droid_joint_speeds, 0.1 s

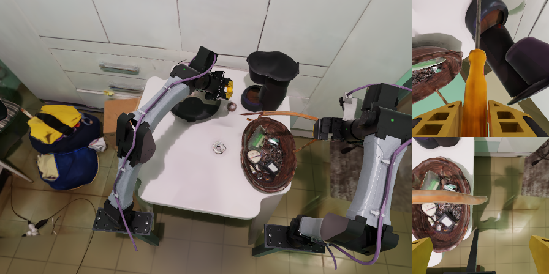R joints -14 78 98 -84 -6 -12, 273 -361 311, 44 0 -90, -1 -100 0, 93. L joints -29 127 126 -47 25 -110, 465 -34 234, 32 -67 -67, 84 -13 52, 20. Camera -138 8 965, 48 3 -88, 9 -100 1

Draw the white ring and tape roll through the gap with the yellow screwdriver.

[0.00, 0.00, 0.00, 0.00, 0.00, 0.00, 0.00, 0.00, 0.01, 0.04, -0.04, -0.01, 0.00, 1.00]
